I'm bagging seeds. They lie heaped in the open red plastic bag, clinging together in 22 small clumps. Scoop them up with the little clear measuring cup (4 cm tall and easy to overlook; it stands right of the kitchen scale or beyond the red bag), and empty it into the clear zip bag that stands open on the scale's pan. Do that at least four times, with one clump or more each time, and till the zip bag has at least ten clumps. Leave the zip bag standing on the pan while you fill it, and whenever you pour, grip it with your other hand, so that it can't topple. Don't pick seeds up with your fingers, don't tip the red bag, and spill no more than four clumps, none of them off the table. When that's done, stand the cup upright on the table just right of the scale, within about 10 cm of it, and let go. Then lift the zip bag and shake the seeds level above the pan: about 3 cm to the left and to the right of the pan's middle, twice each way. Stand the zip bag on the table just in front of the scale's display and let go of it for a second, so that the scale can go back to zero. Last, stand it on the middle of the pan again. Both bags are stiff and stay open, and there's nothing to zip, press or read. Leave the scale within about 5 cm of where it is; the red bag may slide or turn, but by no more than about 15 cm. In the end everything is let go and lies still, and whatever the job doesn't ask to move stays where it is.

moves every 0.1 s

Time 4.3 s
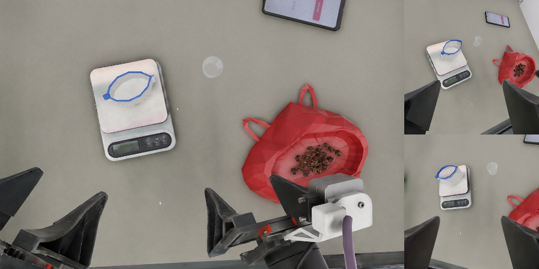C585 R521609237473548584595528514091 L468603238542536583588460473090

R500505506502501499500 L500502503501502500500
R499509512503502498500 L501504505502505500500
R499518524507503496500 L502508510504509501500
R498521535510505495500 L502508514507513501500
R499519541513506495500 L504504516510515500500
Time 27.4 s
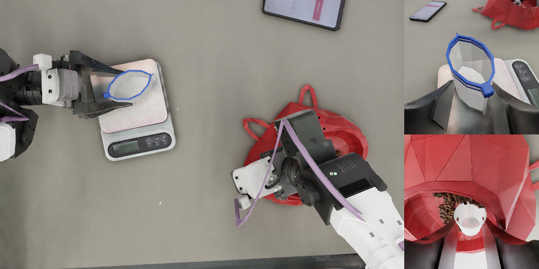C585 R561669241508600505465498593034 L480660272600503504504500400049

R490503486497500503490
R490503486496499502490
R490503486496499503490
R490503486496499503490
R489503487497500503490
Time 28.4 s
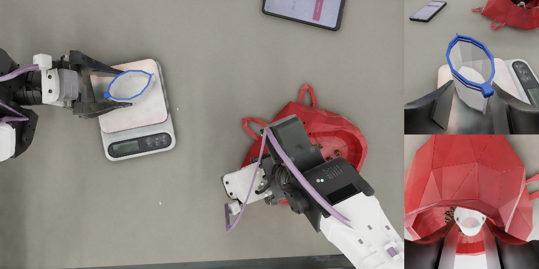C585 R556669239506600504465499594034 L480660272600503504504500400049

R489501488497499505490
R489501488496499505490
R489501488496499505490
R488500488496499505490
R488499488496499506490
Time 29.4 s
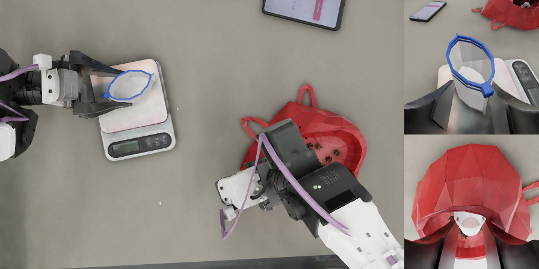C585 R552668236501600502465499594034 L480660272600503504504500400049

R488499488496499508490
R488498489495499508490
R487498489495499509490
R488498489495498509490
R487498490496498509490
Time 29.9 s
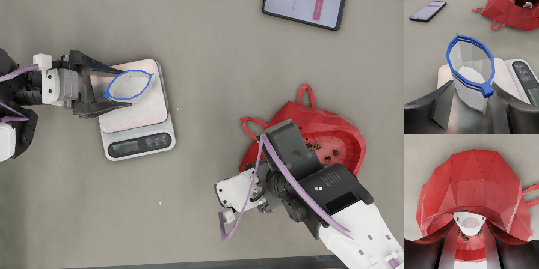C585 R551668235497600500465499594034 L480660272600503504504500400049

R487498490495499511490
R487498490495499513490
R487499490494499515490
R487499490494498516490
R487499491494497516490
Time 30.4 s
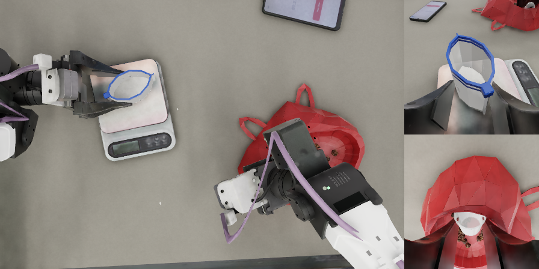C585 R549668234488599496467500594034 L480660272600503504504500400049

R487499490494497515490
R486499490494496516490
R486498490494497517490
R485498489494497518490
R485498489493497518490
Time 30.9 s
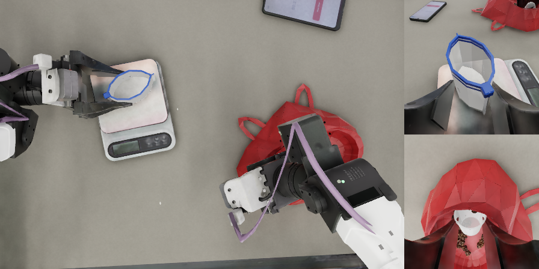C585 R547668234476597492467499594034 L480660272600503504504500400049

R485498488493496518490
R485498488493496518490
R485498488493497518490
R486498488492498518490
R487498488492499519490
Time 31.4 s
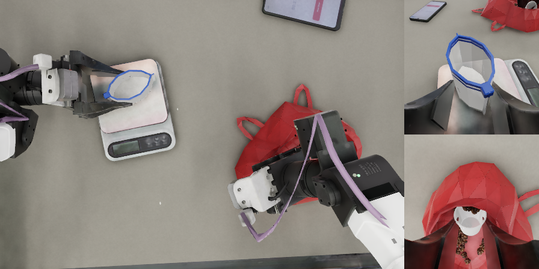C585 R546667233464592489467498594034 L480660272600503504504500400049

R488499488492500519490
R488499488492500519490
R489499488492500518490
R491497488492499519490
R494494489492500520490
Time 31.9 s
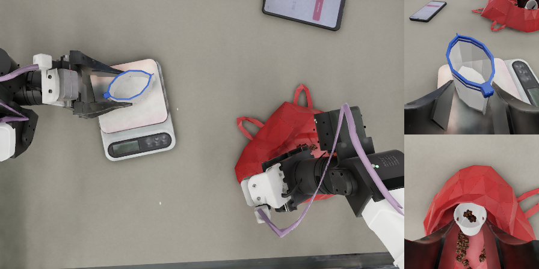C585 R546666233450586486470498595034 L480660272600503504504500400049

R496492489492501520490
R498489490492502520490
R497482491493502521490
R498475492493502521490
R495478492494501517490
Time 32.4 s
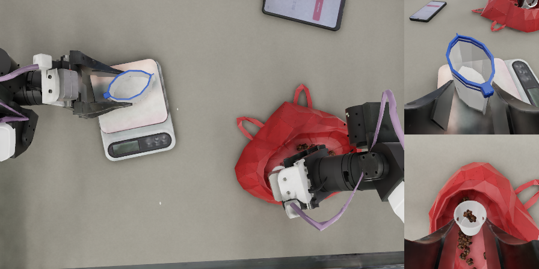C585 R550662233437576485474498597034 L480660272600503504504500400049

R492484490494500514490
R489492488494499511490
R489495488495499509490
R491496491496500508490
R492496493496500507490
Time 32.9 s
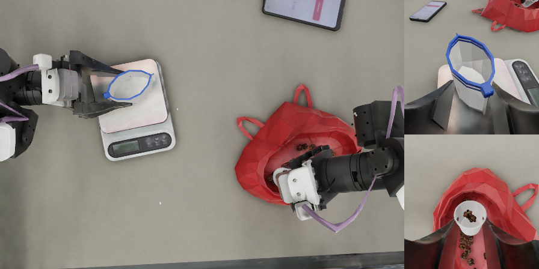C585 R549660232433572483474498596034 L480660272600503504504500400049

R493497493496500506490
R495499495497501504490
R497499497498501503490
hold
hold
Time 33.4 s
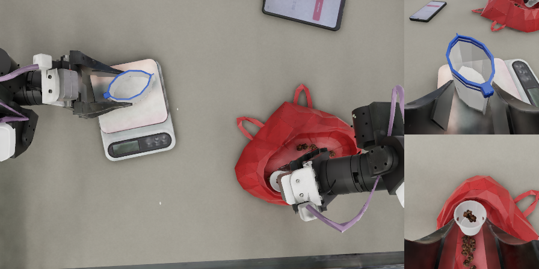C585 R547659231429567481474500597034 L480660272600503504504500400049

hold
R501502499
R501502499
R501502499
R501502499
R501502499
R501502499
hold
R501497499
R501492499
R496482504502500499490
R491473509504500499490
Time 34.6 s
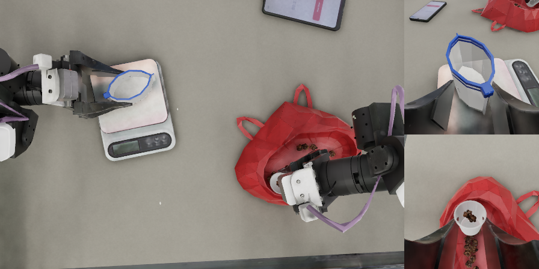C585 R547658230429567480474502597034 L480660272600503504504500400049

R480468521509501500490
R471467529513502500490
R466471530513503501490
R463474536515505502490
R462475542517506503490
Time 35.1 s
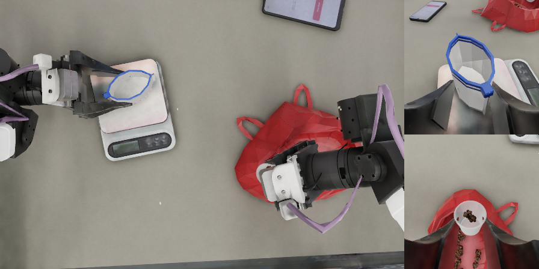C585 R538652236430570485475495597034 L480660272600503504504500400049

R459474546519506504490
R468474540517505504490
R468472542518506504490
R467471545519506504490
R461469548521506503490
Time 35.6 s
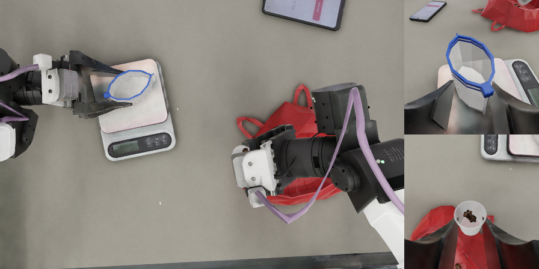C585 R527650244427569495479485597034 L480660272600503504504500400049

R467471542519504502490
R468472544519505502490
R468474546519506502490
R462474550520507502490
R467477542518505502490
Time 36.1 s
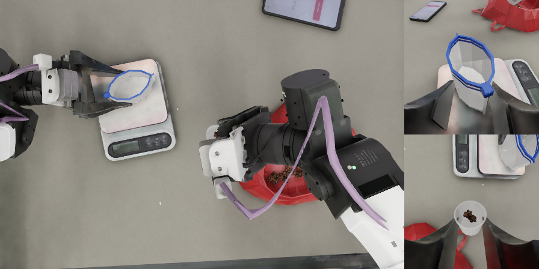C585 R515646253427568505481472594034 L480660272600503504504500400049

R467475544518506503490
R467472546519507503490
R460469551521507504490
R465470543519506504490
R465471544520506503490
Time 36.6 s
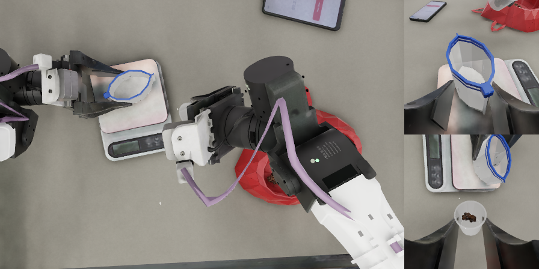C585 R505644262427566515484461591034 L480660272600503504504500400049

R465470546522507501490
R464469545522506501490
R463474543524505497490
R466478540525505493490
R470482539527504488490
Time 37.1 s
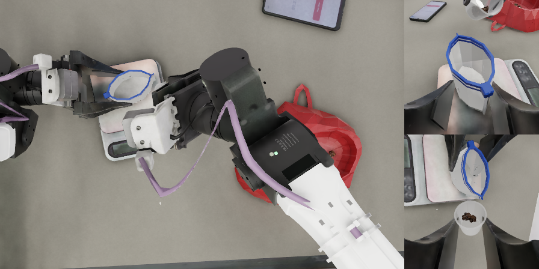C585 R494644270432568526482450585034 L480660272600503504504500400049

R472483536528503485490
R479482531529503484490
R485479528529503483490
R490477524530503483490
R491476522530503483490
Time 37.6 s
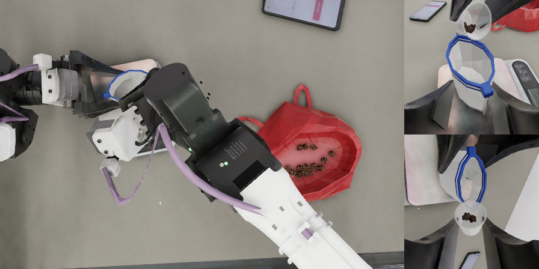C585 R489646273447575540466439572034 L480660272600503504504500400049

R491478520529503482490
R491480518529503482490
R492480516528503482490
R492480515528503482490
R493480513527503482490
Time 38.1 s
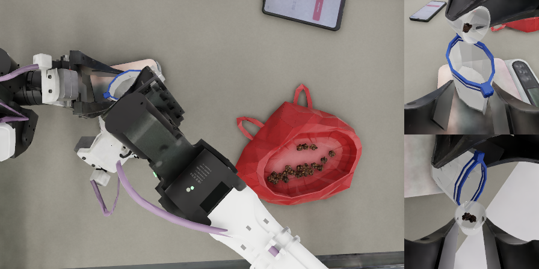C585 R487646274462575554450434556034 L480660272600503504504500400049

R493480512527503481490
R493480512527503482490
R493480511527503482490
R493480511527503483490
R492479510527503483490
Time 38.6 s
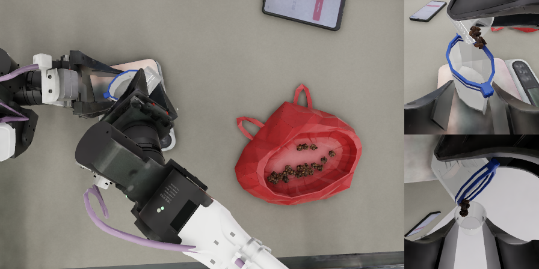C585 R486645273482568571430441539034 L480660272600503504504500400049

R492479509527503485490
R492478509526503486490
R492478509523502491490
R492478508520502494490
R492479508516502500490
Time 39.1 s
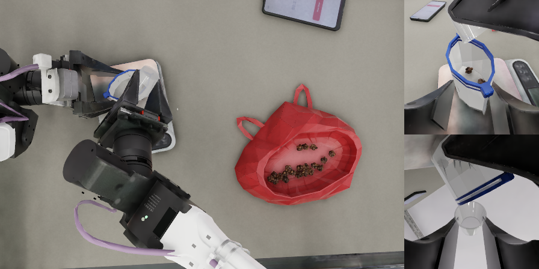C585 R486644274494557582417452528034 L480660273600503504504500400049

R492479507513503503490
R491480506512502506490
R492480504510503506490
R494480503510503506490
R495481502509503505490
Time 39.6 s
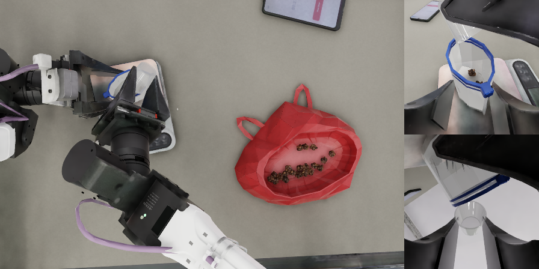C585 R485643275493554584417450525034 L480660273600503504504500400049

R496483502508503504490
R497487501506502503490
R499491501504502502490
R500494501503501502490
R501497501
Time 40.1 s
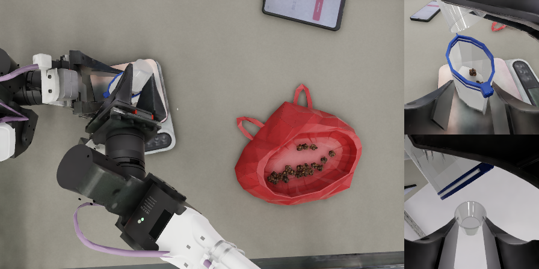C585 R484639276494548588419446524034 L480660273600503504504500400049

hold
hold
R501502499
hold
hold
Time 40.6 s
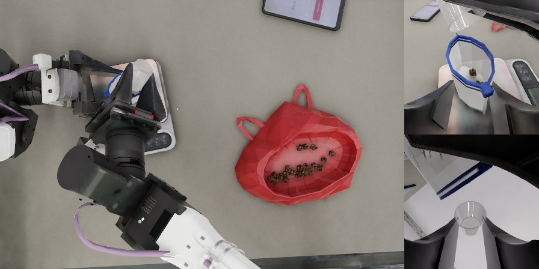C585 R484639276494547588420445524034 L480660273600503504504500400049

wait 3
R502498499497500502490
R503496498496500504490
R509493495492500509490
R515487493488500514490
R528485488484502517490
R539485485481505518490
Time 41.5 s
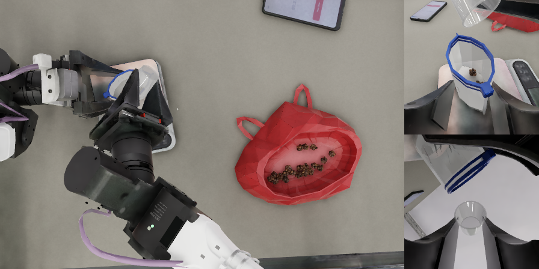C585 R487638273489555583424442529034 L480660273600503504504500400049

R534492489484505513490
R535504486483506509490
R536514482481506506490
R541519479480506504490
R547513478479508505490
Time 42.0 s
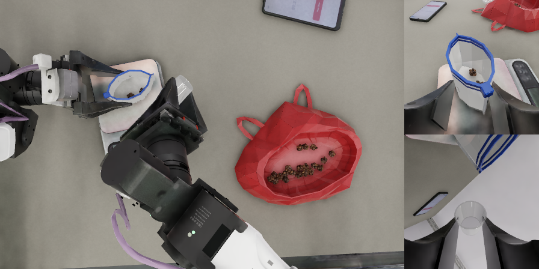C585 R501639269490569572431443545034 L480660272600503503504500400049

R548507478480508506490
R546507478481508507490
R546510476480508506490
R546513474479508505490
R544514474479508505490
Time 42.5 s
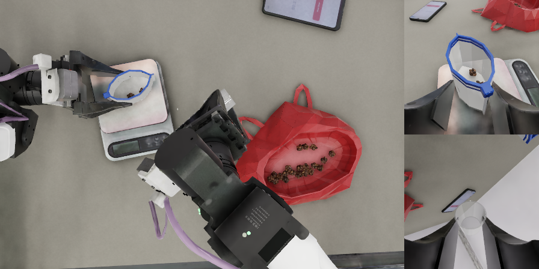C585 R518640263492581558439450562034 L480660272600503503503500400049

R545514473478508505490
R546513472478507505490
R544512472479507505490
R544512470478507505490
R543512469478507505490
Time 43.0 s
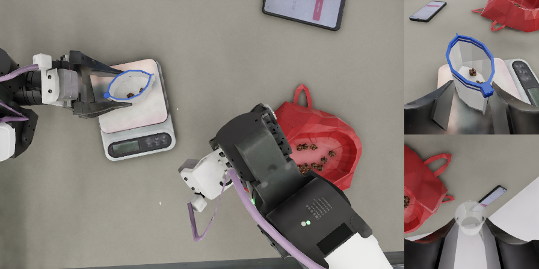C585 R535643258495591542448462577034 L480660272600503503503500400049

R541513469478506505490
R542513468477506505490
R541512467477505506490
R539511467478504506490
R539510466478504506490
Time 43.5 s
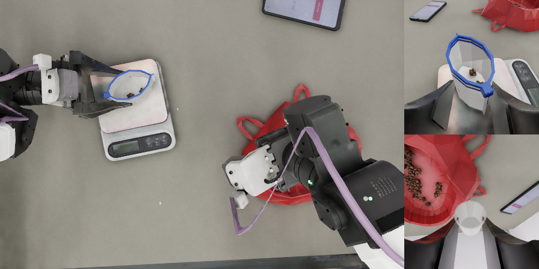C585 R551647253495597524458476588034 L480660272600503503503500400049

R535509467479503506490
R530508468480503506490
R522507471482502506490
R515508475484501506490
R511508479486500506490
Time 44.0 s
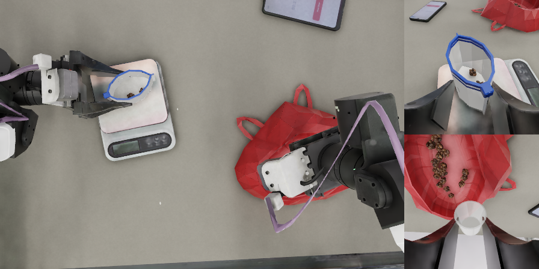C585 R565649246493599509465489593034 L480660272600503503503500400049

R509509482488500505490
R507509483488500505490
R505509484489501504490
R504509483489501504490
R502508484490501504490
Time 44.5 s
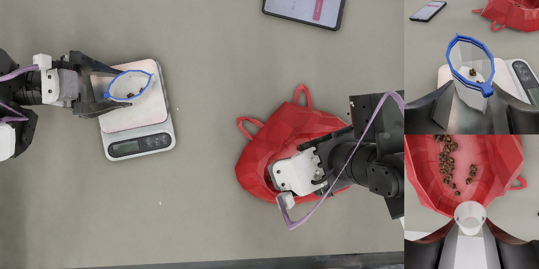C585 R568651245492600504466494594034 L480660272600503503503500400049

R501509485491501504490
R500512485491501504490
R499512485491501504490
R498511486491501504490
R498508488493501504490
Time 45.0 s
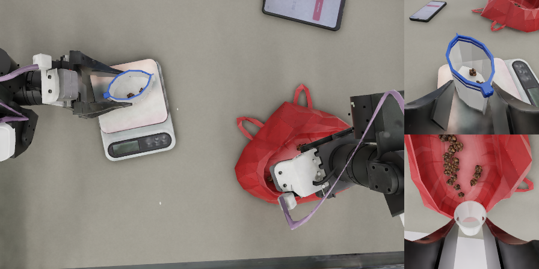C585 R569652244492600502466496594034 L480660272600503503503500400049

R498506489493501504490
R498506489493501504490
R497505490494501504490
R497504491494501504490
R498502492495500503490
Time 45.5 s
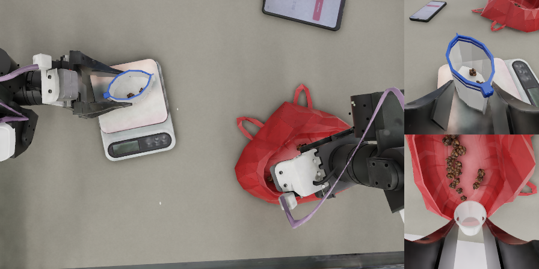C585 R569654243490599498467498594034 L480660272600503503503500400049

R499501493497500502490
R500500497
R500499499
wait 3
R500502501501499496490
R500506501503499493490
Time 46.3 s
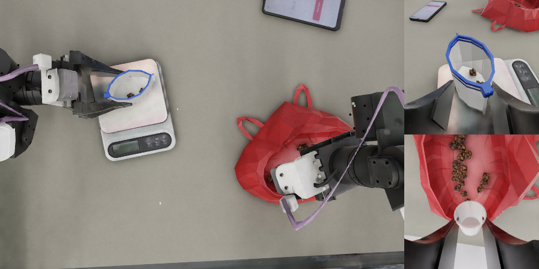C585 R569655241488599495467501594034 L480660272600503503503500400049

R500513501505498487490
R500518503508497481490
R501519508511497478490
R503515513514498478490
R505508516514500482490
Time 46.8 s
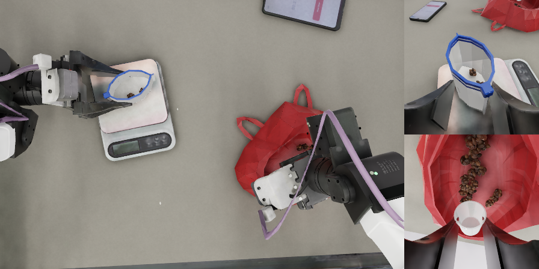C585 R567663237506600496460506591034 L480660272600503503503500400049

R506506517512502487490
R505505516511502490490
R504506513508502492490
R502508510506501494490
R501509510505501495490
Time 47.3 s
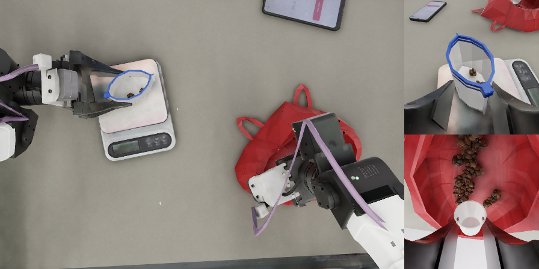C585 R568665239514599502460504592034 L480660272600503503503500400049

R501509509505502496490
R501509508504501497490
R501508507504501497490
R501505507504501497490
R501503507504501497490
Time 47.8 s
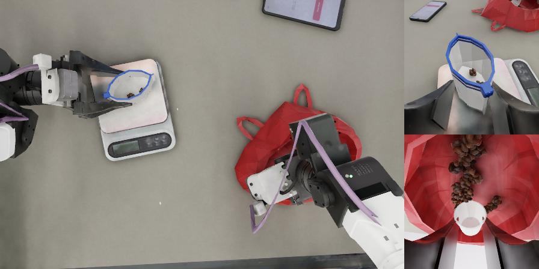C585 R569668239514599503461503592034 L480660272600503503503500400049

R501502507504501497490
R501501507504501497490
R501501506503501497490
R501501506503501497490
R501501505503501497490
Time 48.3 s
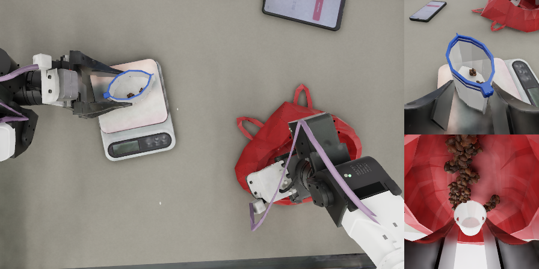C585 R569668240516599504461502592034 L480660272600503503503500400049

R500501504502500498490
R500500502
hold
hold
hold
